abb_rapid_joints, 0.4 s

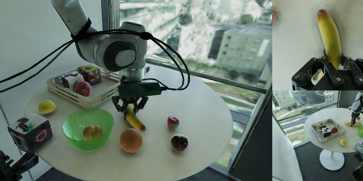R joints -9 34 -1 -115 2 149 -58, 592 -98 13, 0 1 -100, -75 66 1, 35. Camera 153 -404 430, 73 47 -49, 56 -83 4
MoveAbsJ [-8.8,34.3,-1.1,-115.2,1.9,149.0,-58.4], vmax, fine, tool0;
g_MoveTo 34.8;

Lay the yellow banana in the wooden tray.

MoveAbsJ [-8.3,33.6,-1.4,-116.0,1.3,149.2,-58.0], vmax, fine, tool0;
g_MoveTo 0.3;
